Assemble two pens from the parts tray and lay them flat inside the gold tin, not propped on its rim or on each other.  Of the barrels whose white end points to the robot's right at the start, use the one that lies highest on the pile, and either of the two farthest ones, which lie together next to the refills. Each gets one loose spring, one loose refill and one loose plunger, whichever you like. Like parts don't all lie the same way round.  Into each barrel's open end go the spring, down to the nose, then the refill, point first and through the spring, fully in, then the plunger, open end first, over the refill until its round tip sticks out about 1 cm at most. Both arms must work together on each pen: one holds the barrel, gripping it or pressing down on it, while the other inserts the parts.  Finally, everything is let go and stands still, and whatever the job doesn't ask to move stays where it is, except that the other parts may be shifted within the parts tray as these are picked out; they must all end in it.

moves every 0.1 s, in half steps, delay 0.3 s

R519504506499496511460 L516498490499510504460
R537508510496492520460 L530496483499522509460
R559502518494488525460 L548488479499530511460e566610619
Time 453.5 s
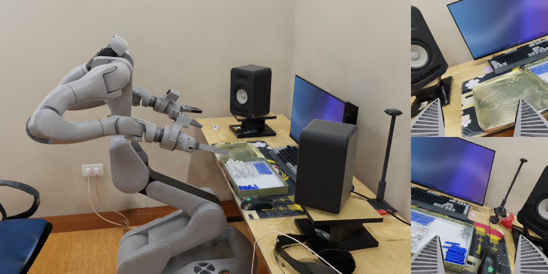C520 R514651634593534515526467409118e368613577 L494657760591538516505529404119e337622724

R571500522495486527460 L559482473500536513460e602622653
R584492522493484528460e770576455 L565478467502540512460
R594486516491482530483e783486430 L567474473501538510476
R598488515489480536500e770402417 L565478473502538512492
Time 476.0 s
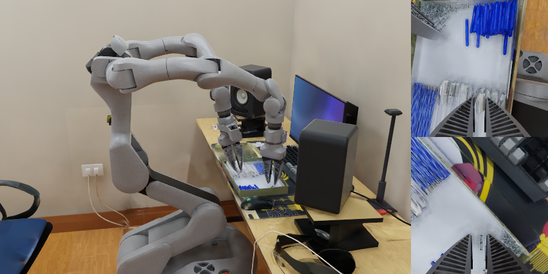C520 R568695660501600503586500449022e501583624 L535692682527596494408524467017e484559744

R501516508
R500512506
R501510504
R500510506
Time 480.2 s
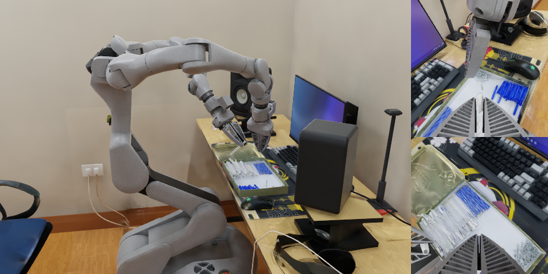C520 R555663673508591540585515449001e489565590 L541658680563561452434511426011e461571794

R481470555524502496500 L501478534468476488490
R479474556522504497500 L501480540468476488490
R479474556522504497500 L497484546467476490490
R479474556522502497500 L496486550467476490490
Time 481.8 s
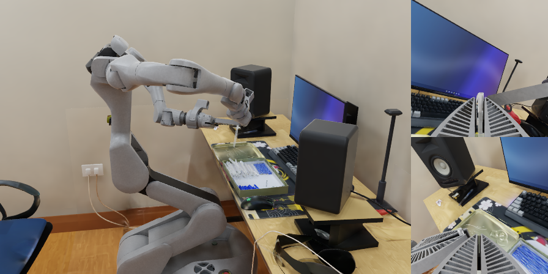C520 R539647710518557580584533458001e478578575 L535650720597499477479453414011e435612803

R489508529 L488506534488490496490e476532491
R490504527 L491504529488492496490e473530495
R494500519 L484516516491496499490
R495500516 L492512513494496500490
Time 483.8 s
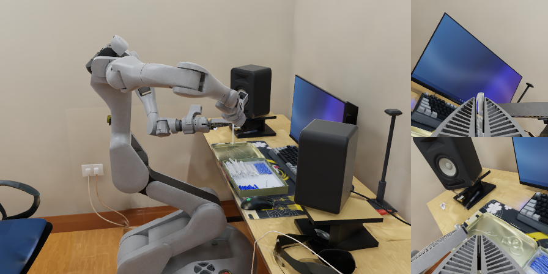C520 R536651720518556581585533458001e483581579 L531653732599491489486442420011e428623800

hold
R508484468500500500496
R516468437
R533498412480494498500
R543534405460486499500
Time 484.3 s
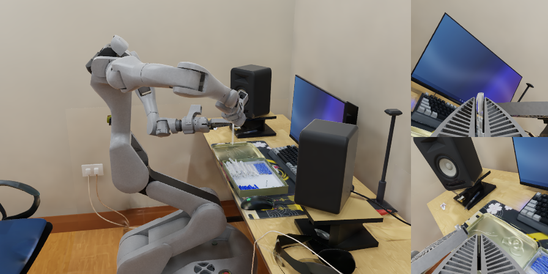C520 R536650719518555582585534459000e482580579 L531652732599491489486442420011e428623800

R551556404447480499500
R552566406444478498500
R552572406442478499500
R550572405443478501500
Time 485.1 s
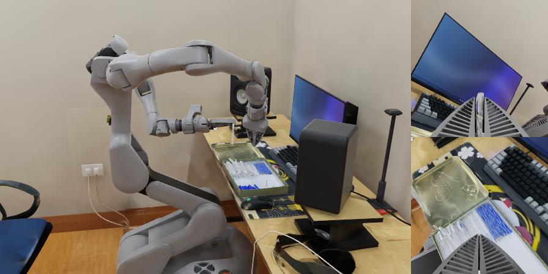C520 R555667684503592538594510467000e494567600 L531652732599491489486442420011e428623800

R525584438464486500500
R511594458485494501500
R501576461494498502500
R497548467
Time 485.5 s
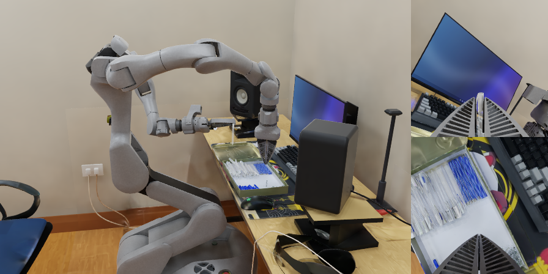C520 R563682670501600506597500477000e500570618 L531652732599491489486442420011e428623800

R497522467
R498510463
R500502462
R501498461
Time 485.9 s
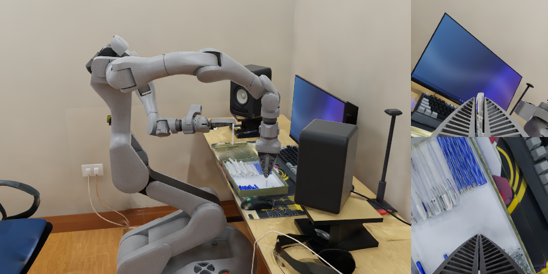C520 R562693666499600504598501478000e501576619 L531652732599491489486442420011e428623800

R503504472497500497524
R505508479497500497524
R506506485497500499517
R504504486
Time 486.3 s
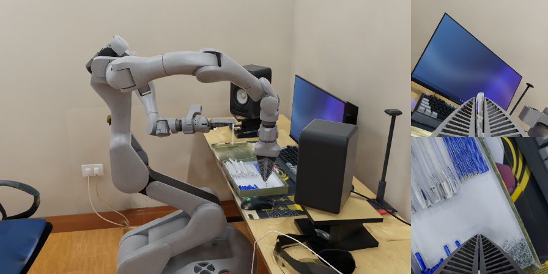C520 R561694661500600504598501478006e500575616 L531652732599491489486442420011e428623800

R502502487
R500502487
R500502487
R502502487
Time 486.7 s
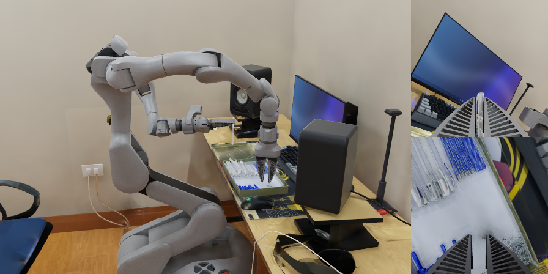C520 R561694661500600504597500478022e500575615 L531652732599491489486442420011e428623800

R501500491
R501500496
hold
hold
hold
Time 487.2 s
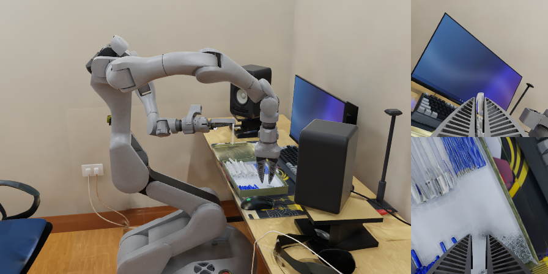C520 R561695660500600503598500478022e500575615 L531652732599491489486442420011e428623800

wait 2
R500500500500486500500
R502498499500472500500
R504494505502458499500
R505492507502450499500
R503492508503446501500
R503492509503446501500
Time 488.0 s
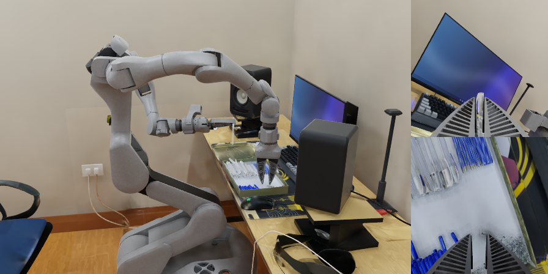C520 R561695658500600502600500496022e500574614 L531652732599491489486442420011e428623800

R503494509502446499500
R503494508502444499500
R503494508503444501500
R503496508503446501500
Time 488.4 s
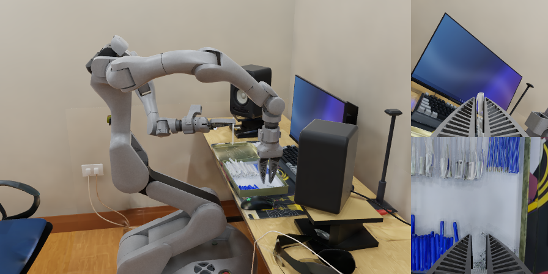C520 R561694658499600502594501534022e500574613 L531653732599491489486442420011e428623800

R498500507501446502500
R496500506500444500500
R496502506500448500500
R498502507503452501500
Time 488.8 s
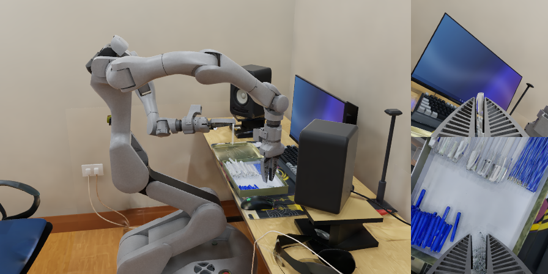C520 R562692658498600502573500568022e500576613 L531653732599491489486442420011e428623800

R499512509503468501500
R498520513503482501500
R497514516503492501500
R496506514
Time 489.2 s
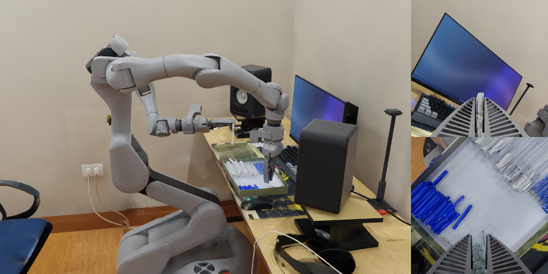C520 R562693656497600500548501588022e500579615 L531653732599491489486442420011e428623800

R498500513
R500498513
R498500513
R498500507
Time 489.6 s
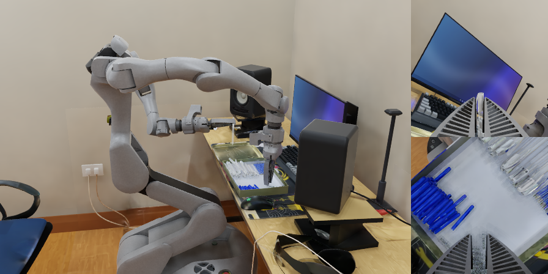C520 R562695657497600500546501589022e501582617 L531653732599491489486442420011e428623800

R500500506
R499500504
hold
hold
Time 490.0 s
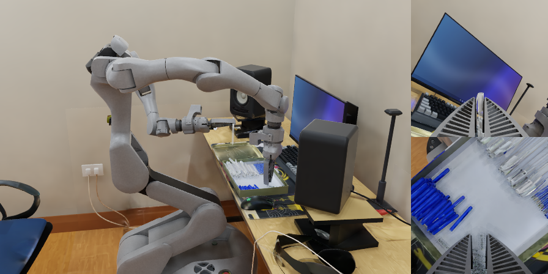C520 R562695658497600501545501589022e501582617 L531653732599491489486442420011e428623800

R504498499
R504498499
hold
hold
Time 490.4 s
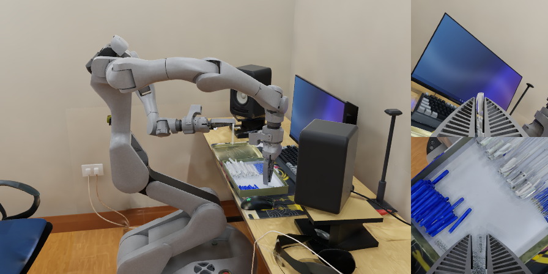C520 R562695658497600501545501589022e501583617 L531653732599491489486442420011e428623800

hold
R501508502500498500490
R499516504500494500490
R496520506500494500495
R496518501
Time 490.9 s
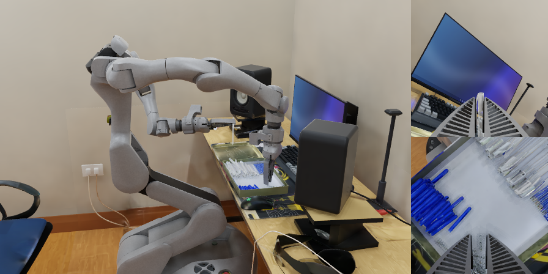C520 R563695658497600501545500589018e501583617 L531653732599491489486442420011e428623800

R497514499
R497512497
R497510499
R497510497
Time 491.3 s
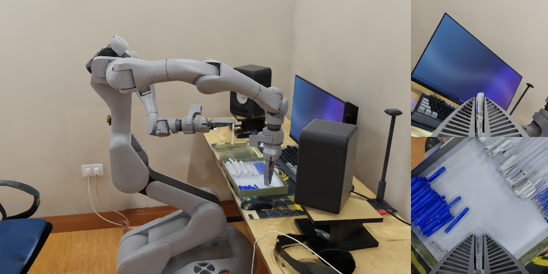C520 R562698659497600502544500590011e501585618 L531653732599491489486442420011e428623800

R497508497
R499506496
R499506496498498501494
R497506497498498501494
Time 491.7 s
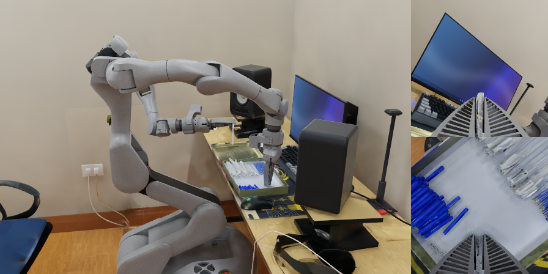C520 R562698659497600502543499590011e501586618 L531653732599491489486442420011e428623800

R495506498
R495504498
R495504498
R497504499
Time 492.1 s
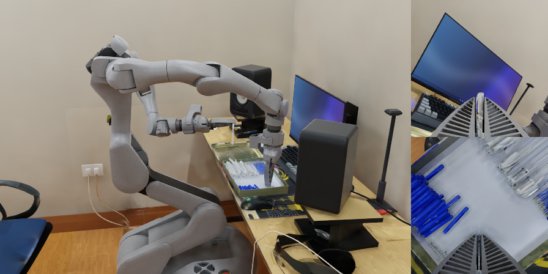C520 R563699659497600502543500590003e501586619 L531653732599491489486442420011e428623800

R499504496
R499504496
R497504497
R497504497
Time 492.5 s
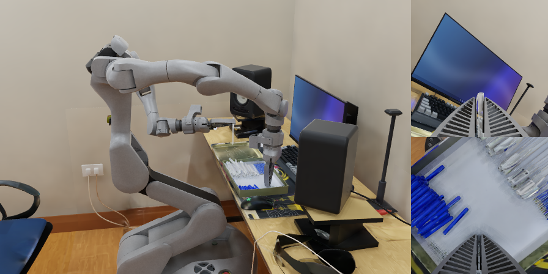C520 R562699659497600502543500590003e501586618 L531653732599491489486442420011e428623800

R497504497
R499504496
R499504496
R499504496
R497504497
R497492499501502502500
R496478501501504502500
R493460511509518507500
R495444521515530512500
R500452513513526508500
R503464509510520505500
R502478506505512502500
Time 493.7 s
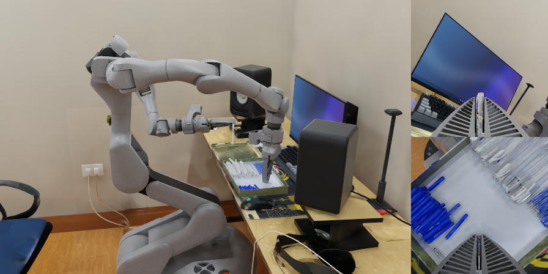C520 R560693661491599507552498585003e500584617 L531653732599491489486442420011e428623800

R503490501
R503496501
R504496501
R506496500
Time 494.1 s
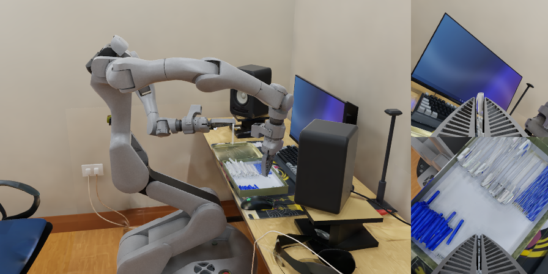C520 R559688663490599512559496581003e500582614 L531653732599491489486442420011e428623800

R506498500
hold
hold
hold
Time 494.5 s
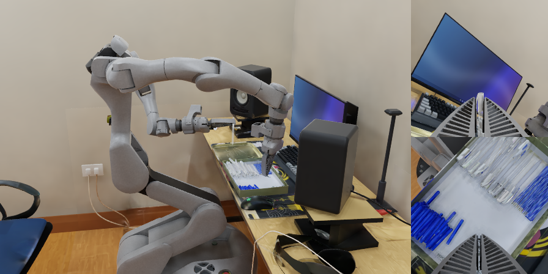C520 R560688662490599512559496580003e500582614 L531653732599491489486442420011e428623800

R490482520506512506500
R480464539514524510500
R475442557520536514500
R474426570523546517500
R470422574524548519500
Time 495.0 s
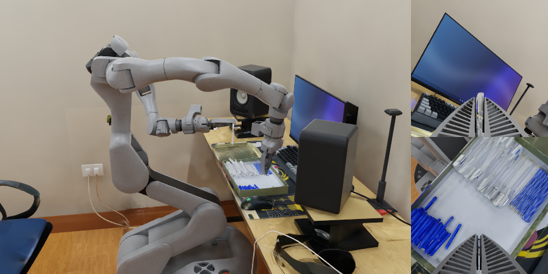C520 R558685667487598518566495575003e500580612 L531653732599491489486442420011e428623800

R472422573525548517500
R472420573525548517500
R470418572526548519500
R470420572526548519500
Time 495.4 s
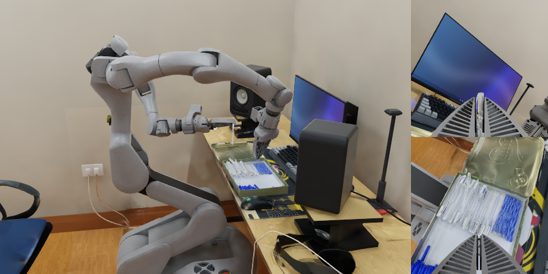C520 R551671682484590540588495547003e497572604 L531653732599491489486442420011e428623800

R470422572526548519500e470458457
R468420572526546519500e469464458
R469422570523546517500
R468422572523546517500
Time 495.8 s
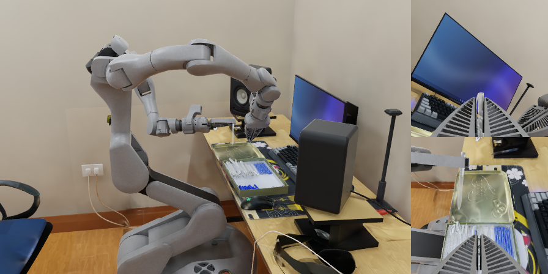C520 R544656699489578561599503513003e492564595 L531653732599491489486442420011e428623800

R465422571524546519500
R465428571526546519500
R467432571526546519500
R474454572522536514500
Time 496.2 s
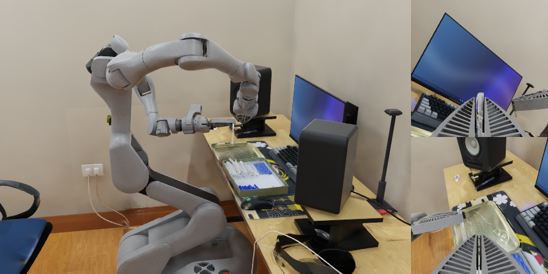C520 R538641714503566575596518480003e487560588 L531653732599491489486442420011e428623800

R484478575516526509500
R494522570508514506500
R501550563
R502548535
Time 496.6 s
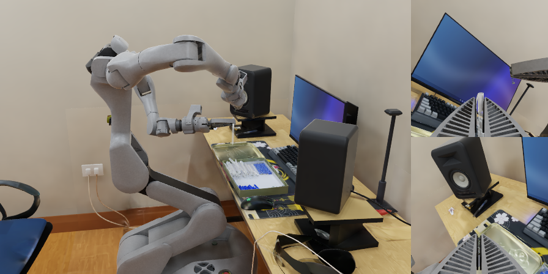C520 R534631728519556581585532458003e485562585 L531653732599491489486442420011e428623800

R498534513
R501516502
R502508499
R504502499
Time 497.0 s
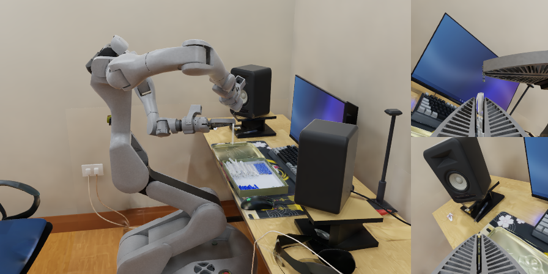C520 R534639736519555582584534457003e490566591 L531653732599491489486442420011e428623800

hold
hold
hold
hold
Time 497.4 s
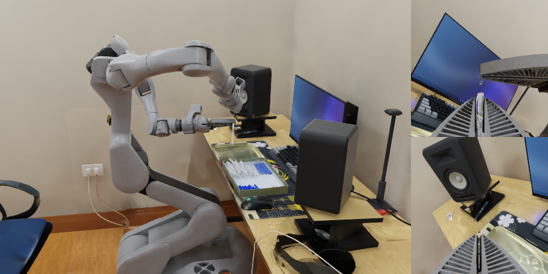C520 R534640736519555581584534457003e490567591 L531653732599491489486442420011e428623800

hold
R497506497
R494512494
R494510494
R498506494
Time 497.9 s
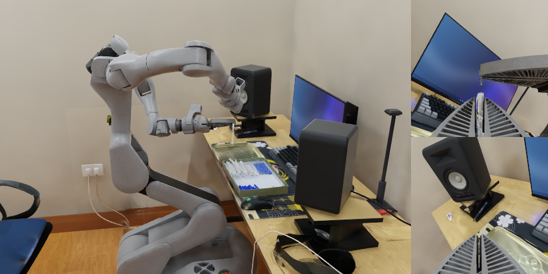C520 R534641736520555581584533457003e490567591 L531653732599491489486442420011e428623800

R500504494
R501504496
R501502497
R501502497
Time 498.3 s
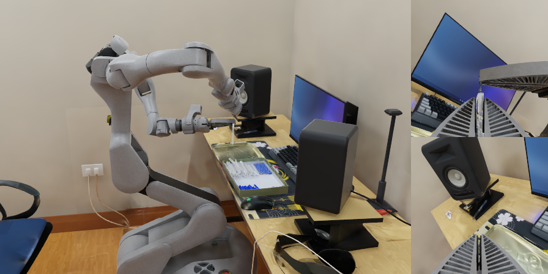C520 R533642734520555581584533457003e490568590 L531653732599491489486442420011e428623800

R497502497497488484500
R493502498493476468500
R490500501492472465500
R491498503492474465500
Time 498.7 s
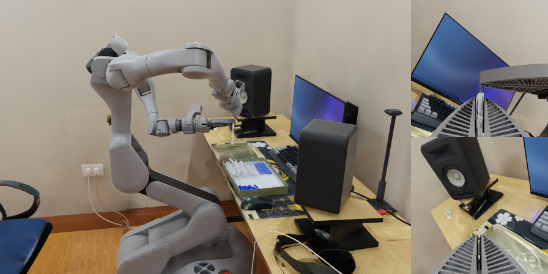C520 R534643734520554582587529460003e490567590 L531653732599491489486441420011e428623800

R492500501494480470500
R491500499494484477500
R494500500498490488500
R496496501
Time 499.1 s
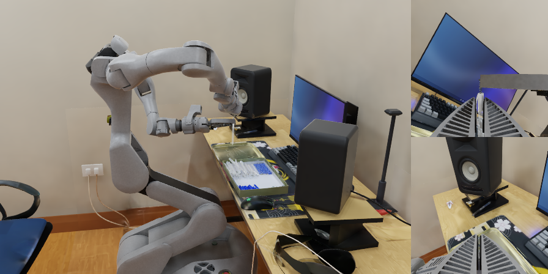C520 R532644734518554582597504476003e490566590 L531653732599491489486441420011e428623800

hold
hold
hold
R497502499
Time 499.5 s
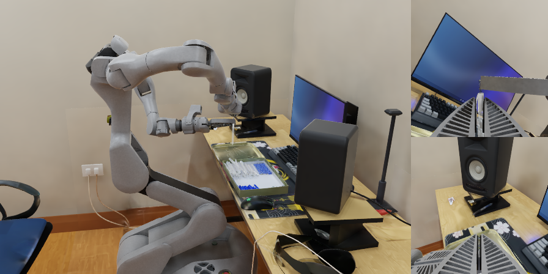C520 R531644734518554582598498479003e490566590 L531653732599491489486441420011e428623800

R499504496
R499504496500500500513
R499502498498500501513
R498500501500500500508
hold
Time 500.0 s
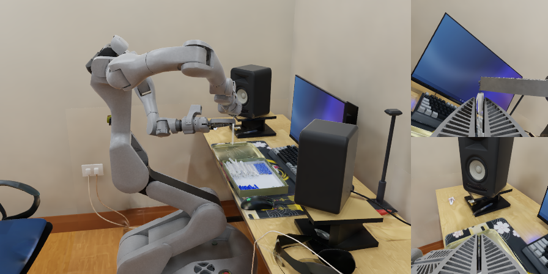C520 R531644733518554582598498480007e490566590 L531653732599491489486441420011e428623800

hold
hold
R498480471498500501486
R496460444498500501486
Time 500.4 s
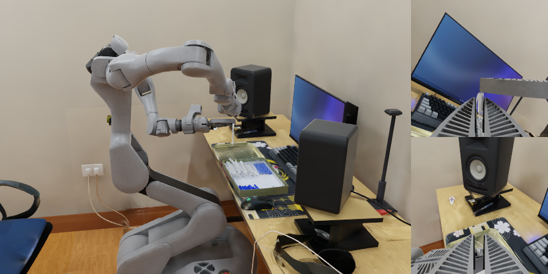C520 R530645733518554582598498480014e489565589 L531653732599491489486441420011e428623800

R523502437477492500500
R548556443456482500500
R562588447448480501500
R562594453448478501500
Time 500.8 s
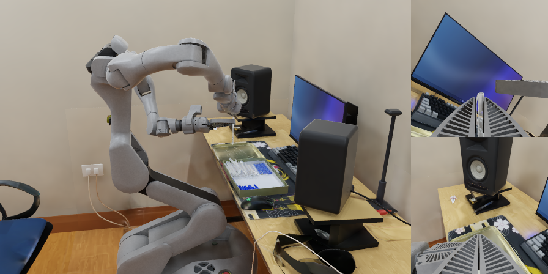C520 R531643725515560579598498483000e488562589 L531653732599491489486441420011e428623800

R560602454445476500500
R559606456446476502500
R551606459446478502500
R547608458446478502500
